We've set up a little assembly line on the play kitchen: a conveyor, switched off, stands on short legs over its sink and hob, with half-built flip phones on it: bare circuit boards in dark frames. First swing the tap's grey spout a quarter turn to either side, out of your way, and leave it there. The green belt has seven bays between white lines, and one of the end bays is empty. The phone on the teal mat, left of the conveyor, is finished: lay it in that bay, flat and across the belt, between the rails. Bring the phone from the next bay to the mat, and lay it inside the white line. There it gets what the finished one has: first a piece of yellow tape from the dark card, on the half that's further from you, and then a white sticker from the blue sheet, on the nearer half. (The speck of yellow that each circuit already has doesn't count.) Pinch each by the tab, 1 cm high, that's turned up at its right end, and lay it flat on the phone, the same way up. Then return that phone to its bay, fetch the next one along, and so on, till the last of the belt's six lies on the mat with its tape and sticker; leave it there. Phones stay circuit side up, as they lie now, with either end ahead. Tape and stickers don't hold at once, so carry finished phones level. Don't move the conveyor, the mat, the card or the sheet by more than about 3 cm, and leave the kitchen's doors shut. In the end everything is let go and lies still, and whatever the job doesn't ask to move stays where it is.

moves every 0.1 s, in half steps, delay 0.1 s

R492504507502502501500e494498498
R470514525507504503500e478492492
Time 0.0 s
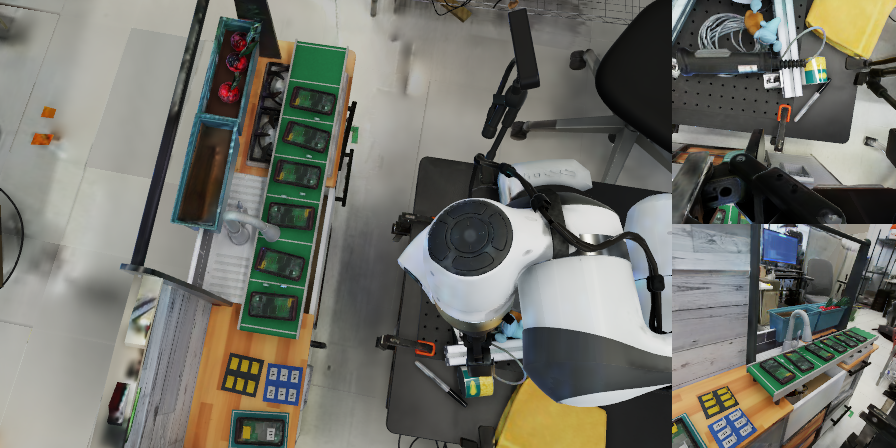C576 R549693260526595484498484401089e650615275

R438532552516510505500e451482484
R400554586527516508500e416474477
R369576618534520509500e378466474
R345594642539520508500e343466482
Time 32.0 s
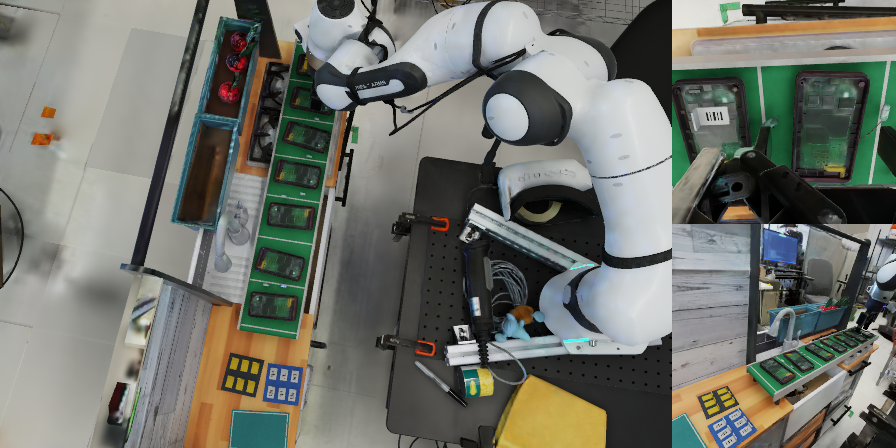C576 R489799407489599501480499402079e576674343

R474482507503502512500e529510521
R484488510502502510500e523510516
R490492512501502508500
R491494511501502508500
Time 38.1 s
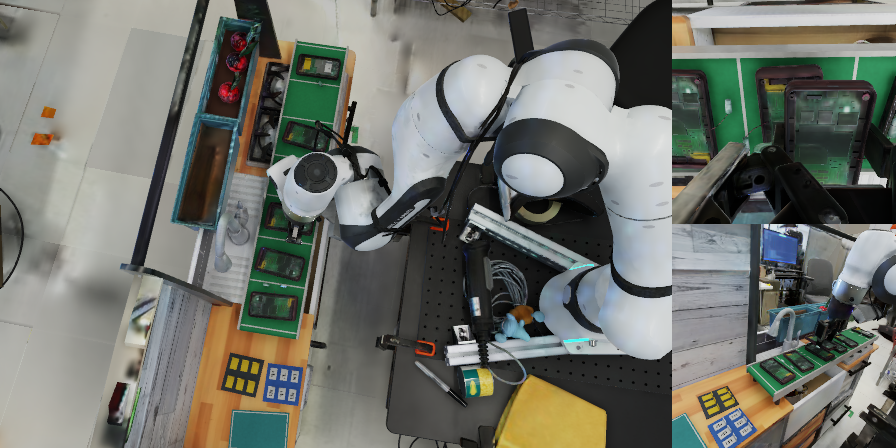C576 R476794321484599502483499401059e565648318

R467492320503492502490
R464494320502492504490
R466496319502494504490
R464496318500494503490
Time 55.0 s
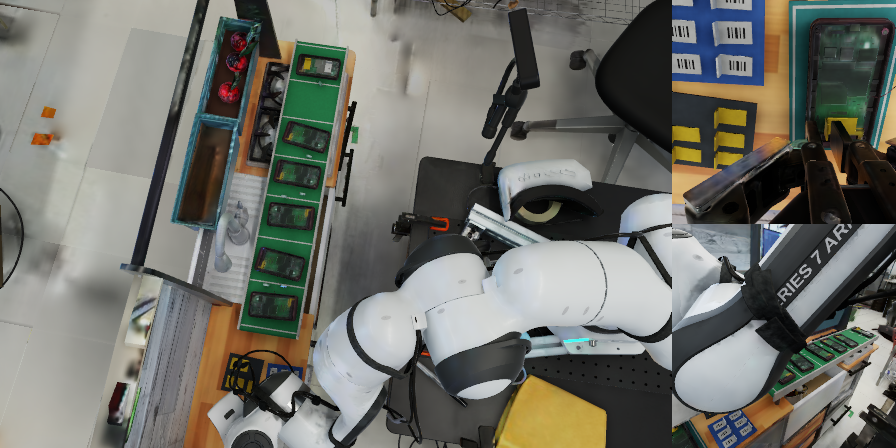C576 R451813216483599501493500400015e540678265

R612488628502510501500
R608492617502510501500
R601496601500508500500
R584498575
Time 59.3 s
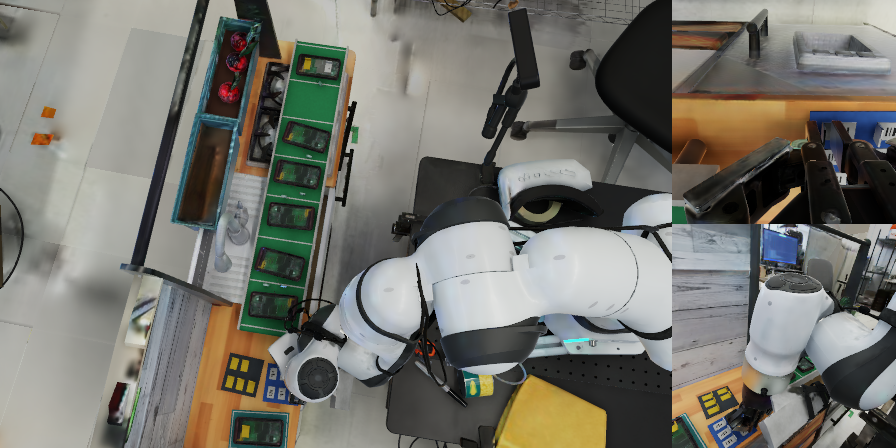C576 R476821242484599501487499401015e542666272

hold
hold
R500498500
R502498501502502501492
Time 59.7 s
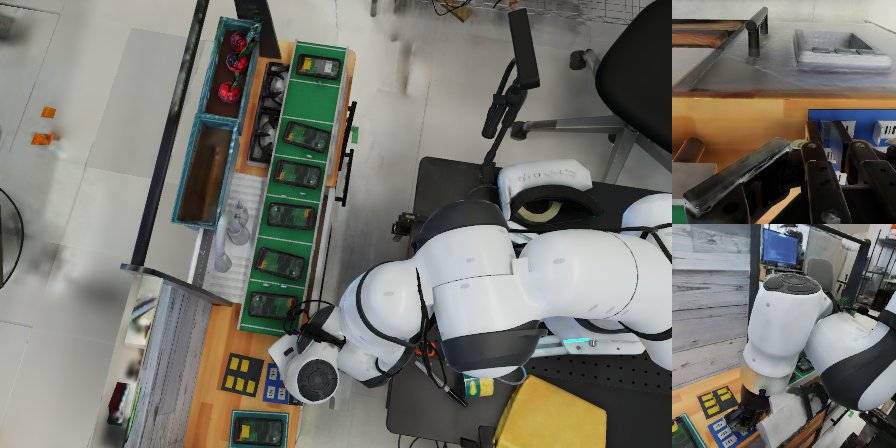C576 R475821242483599502487499401015e542666271

R502498501502502501492
R502496501500500500486
R502496501500500500493
R502496501500500500494
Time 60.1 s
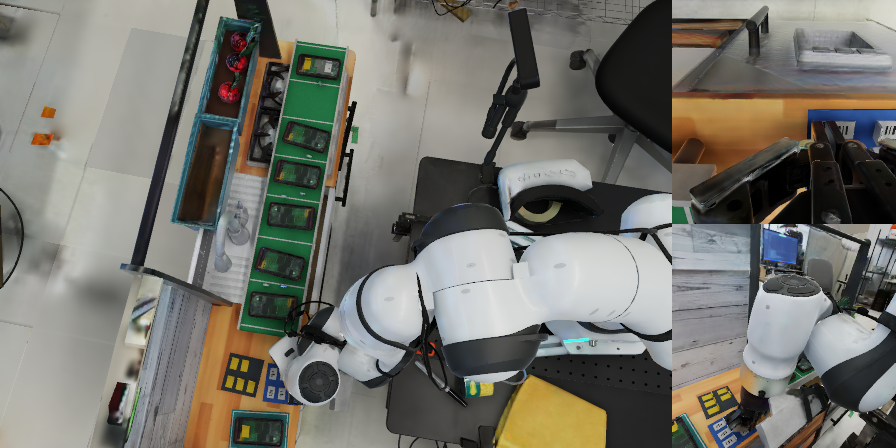C576 R475821242483598502486500401004e542666270

R502496501
R503490502
R506484502
R510468503
R516454503
R513444487
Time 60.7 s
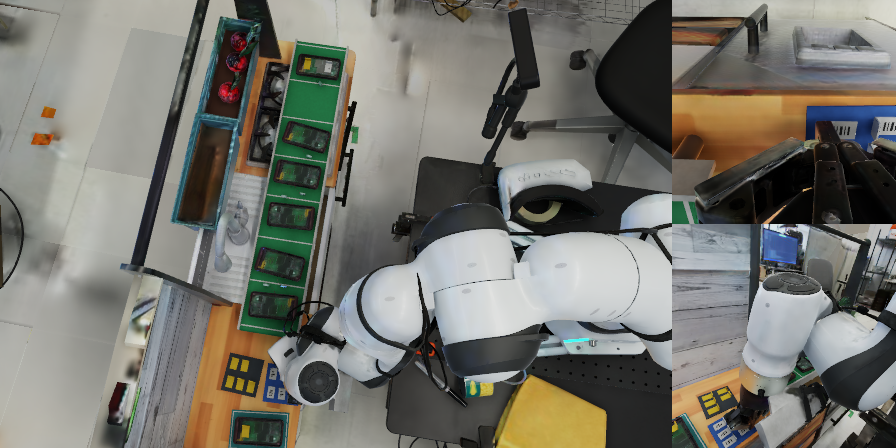C576 R474820242482598502486500401001e542665270

R511440470500498497500
R496448438501496496500
R483462415502496494500
R468476395502494494500
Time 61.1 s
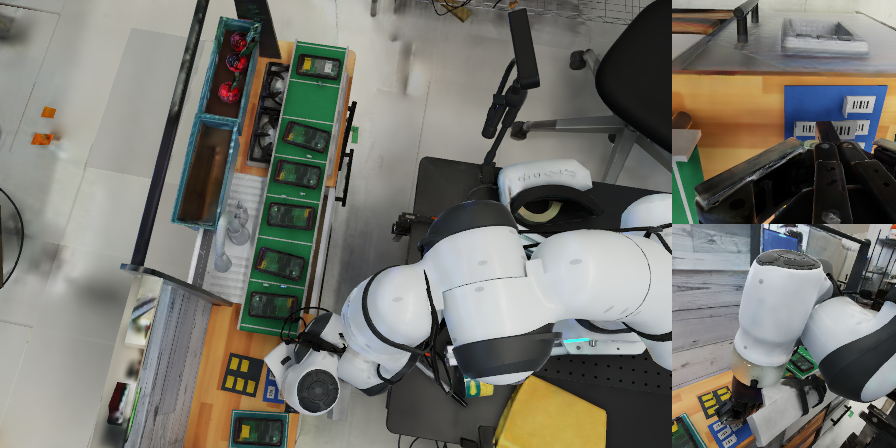C576 R473813236481598501488499401001e544661269

R453486386502494494500
R450500393502494494500
R452516400501494496500
R463534427499494494500
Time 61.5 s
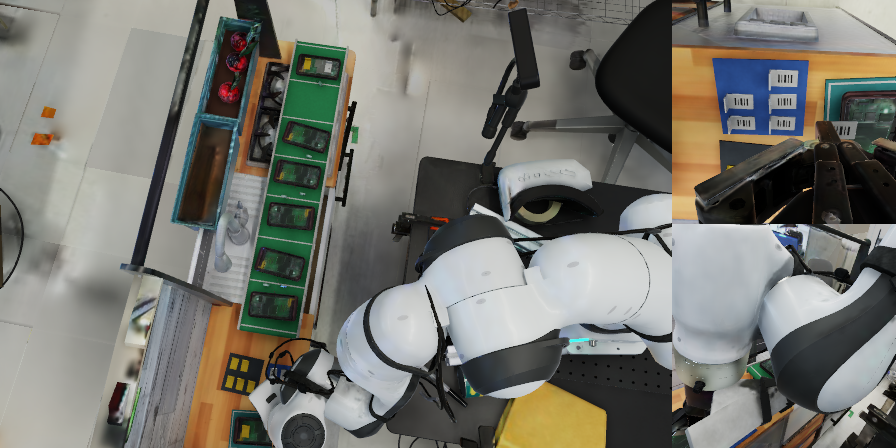C576 R467808220480598502490500400001e544662265

R475546452499496494500
R484548475499498492500
R492546488499500492500
R496536492499500492500
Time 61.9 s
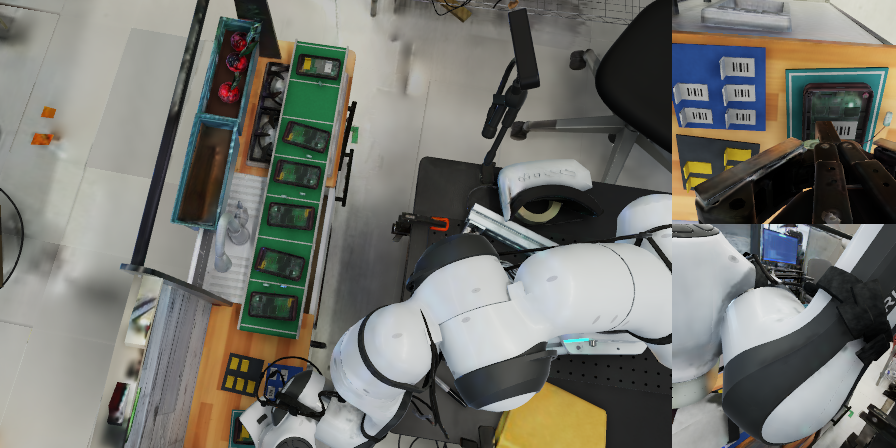C576 R463812213480598502492500400001e542669261

R498526493498498493500
R501518493499498494500
R501512493499498494500
R502508494499498494500
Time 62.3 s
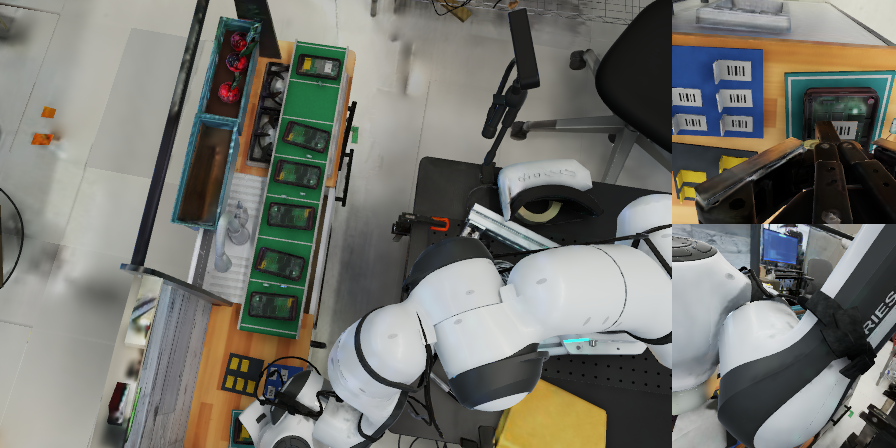C576 R462815213480598502492500400001e542672261

R502508494499498494500
R502508494499498494500
R502508494
R502506494
